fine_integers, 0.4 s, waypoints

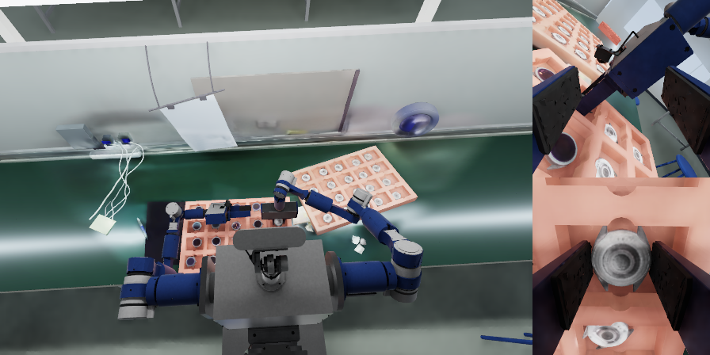R 360 -57 40, 6 0 -100, -2 -100 0, 41. L 373 78 146, 0 -100 0, -71 1 70, 60. Camera -169 10 1285, 53 -2 -85, -6 -100 -2
36009,-5666,4025,31360,-283,887,4098,37263,7831,14578,14761,-6191,6156,6013

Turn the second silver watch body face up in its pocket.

35927,-5585,5829,31945,-698,512,2745,37255,5432,14564,14760,-6169,6122,6018
